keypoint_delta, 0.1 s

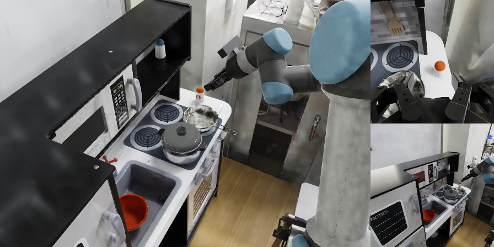R 95 650 874, -55 75 37, 56 0 83, 62. Camera 772, 0 70 72, 100 0 0

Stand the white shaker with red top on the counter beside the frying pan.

R507426470524527464531525490
